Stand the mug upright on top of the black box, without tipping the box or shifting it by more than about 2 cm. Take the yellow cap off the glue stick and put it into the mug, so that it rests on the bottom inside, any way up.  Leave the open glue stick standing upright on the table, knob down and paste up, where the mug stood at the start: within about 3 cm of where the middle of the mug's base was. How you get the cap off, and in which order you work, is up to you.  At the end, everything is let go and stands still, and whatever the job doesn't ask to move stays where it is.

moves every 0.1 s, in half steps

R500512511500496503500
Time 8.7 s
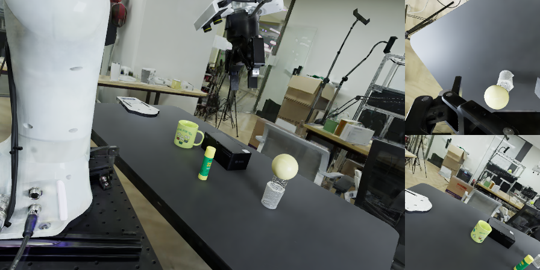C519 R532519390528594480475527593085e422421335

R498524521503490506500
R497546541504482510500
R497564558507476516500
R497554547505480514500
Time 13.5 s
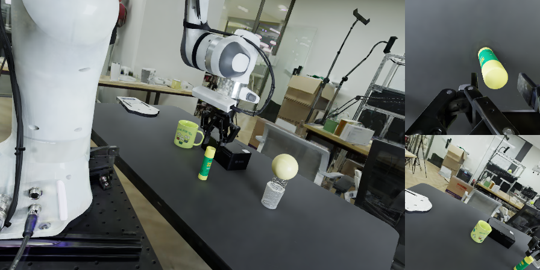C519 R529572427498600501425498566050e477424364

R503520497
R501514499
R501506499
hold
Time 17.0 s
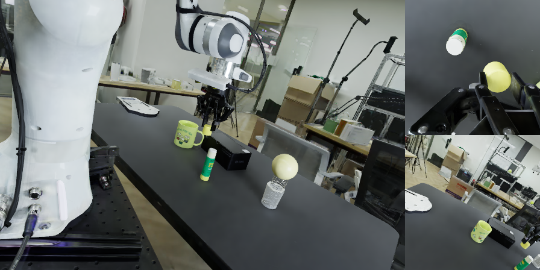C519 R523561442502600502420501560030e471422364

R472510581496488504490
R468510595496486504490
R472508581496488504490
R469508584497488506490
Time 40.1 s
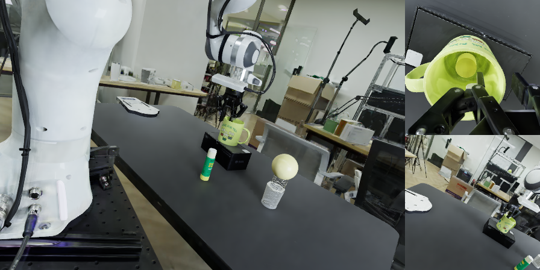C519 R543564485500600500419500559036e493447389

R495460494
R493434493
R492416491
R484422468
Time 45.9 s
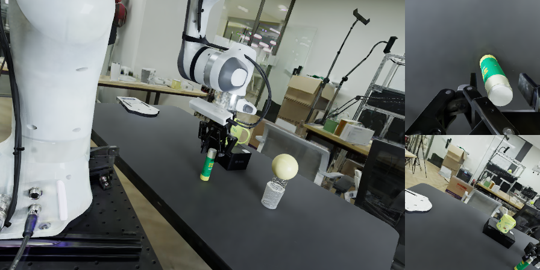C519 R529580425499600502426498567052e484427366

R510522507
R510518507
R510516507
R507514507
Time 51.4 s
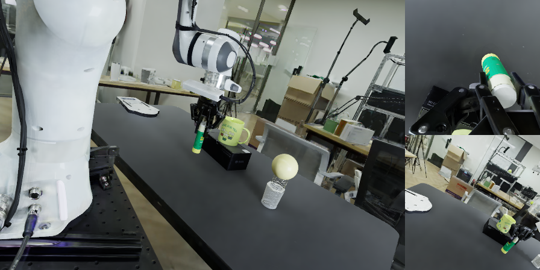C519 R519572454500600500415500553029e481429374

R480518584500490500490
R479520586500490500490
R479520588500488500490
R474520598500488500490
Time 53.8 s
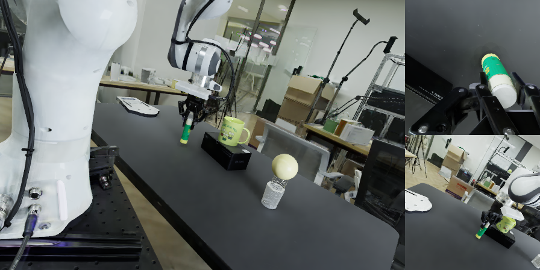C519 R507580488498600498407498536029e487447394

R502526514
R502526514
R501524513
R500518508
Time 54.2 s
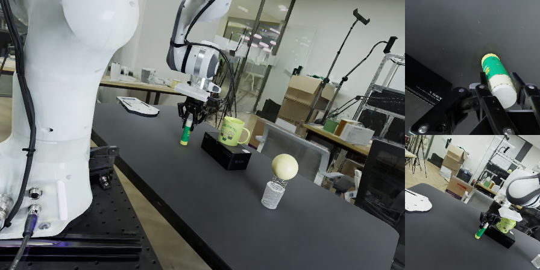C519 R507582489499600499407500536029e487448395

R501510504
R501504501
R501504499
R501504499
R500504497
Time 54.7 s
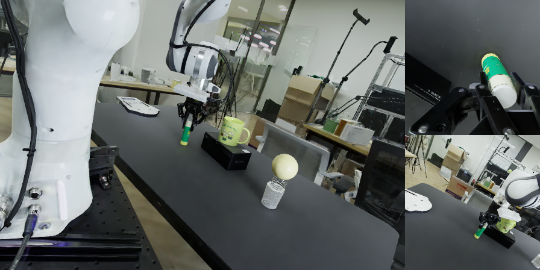C519 R508583490500600499407500536029e486449396

R500504497500498500527
R500504497500498500527
R500504497500500500527
R500500497500500500520
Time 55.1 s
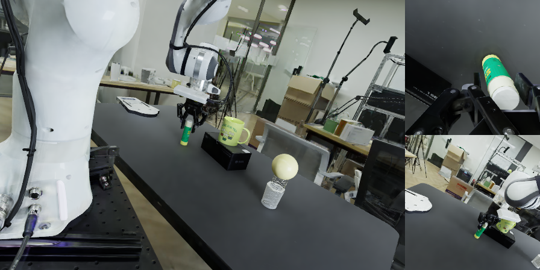C519 R508584490500600499407500536048e487450396

R500494500500500500512
R500490500
R500490500
R499490499
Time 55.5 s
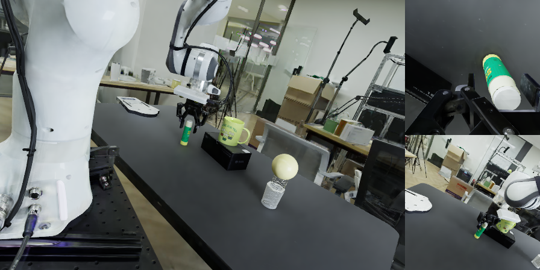C519 R508584490500600500407500536056e487450396

R497492497
R497492497
R497492497
R496494496
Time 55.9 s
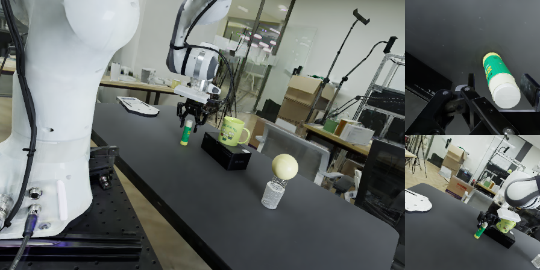C519 R508584491500600500407500536056e487450396

R496496496
R493484490499500501508
R492470486499500501508
R492452483499500501515
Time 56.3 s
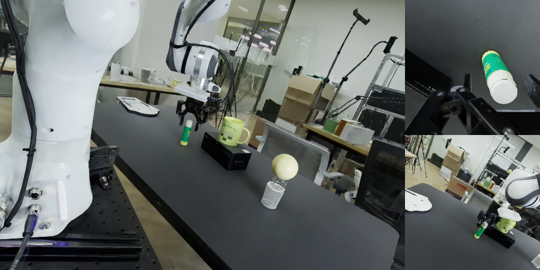C519 R508582491501600501407501536065e486448395

R492440477499500501508
R492426477497500503512
R494416479498502504505
R492402480498502504512
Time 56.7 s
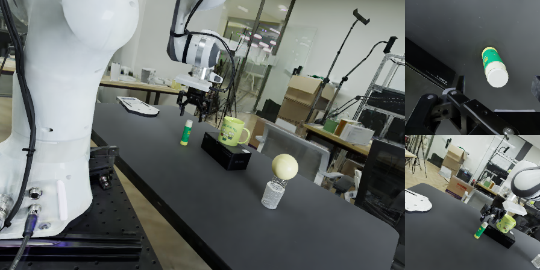C519 R508571490503600500407502536078e484443392

R492394483500500506507
R492422483498500507506
R492454483498498507500
R492484483498498507500
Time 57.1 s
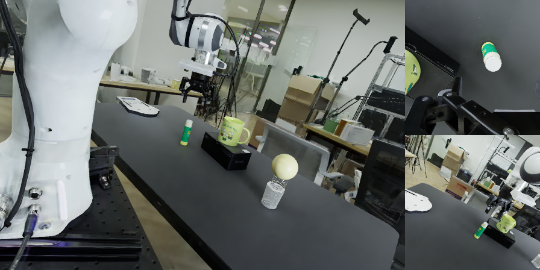C519 R508559490503600500407503537085e481437387

R492502486500498508500
R492508488500498508500
R493504493500498508500
R496502496500498506500
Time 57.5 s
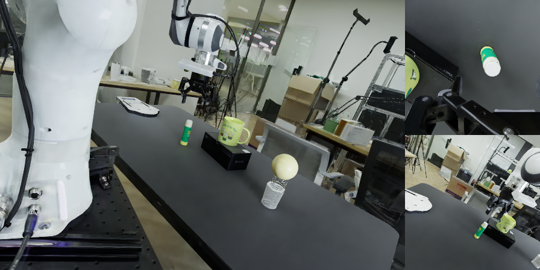C519 R507560488501600499407501536085e481437386

hold
hold
hold
hold
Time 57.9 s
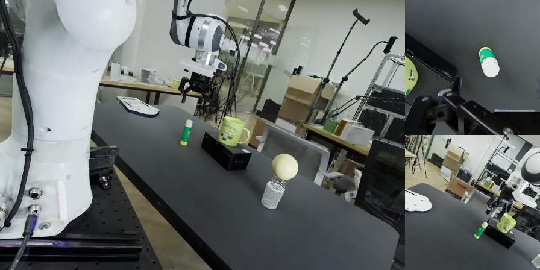C519 R507560488500600500407500536085e481437386

hold
hold
hold
hold
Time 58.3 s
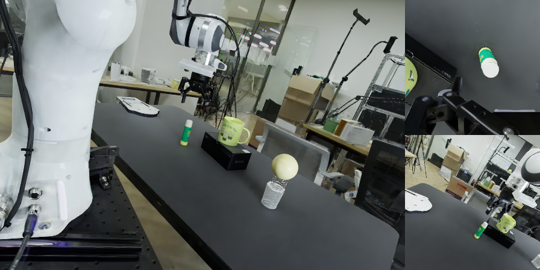C519 R507560488500600499407500536085e481437386

hold
hold
hold
hold
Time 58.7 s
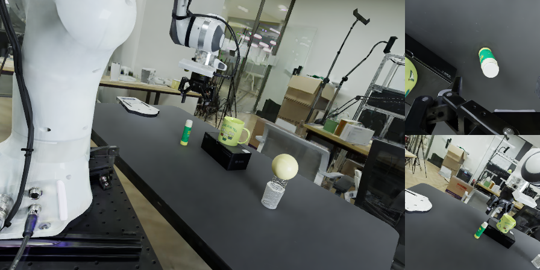C519 R507560488500600499407500536085e481437386

hold
hold
hold
hold
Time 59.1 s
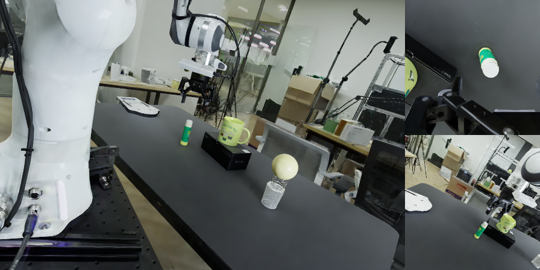C519 R507560488500600499407500536085e481437386

done
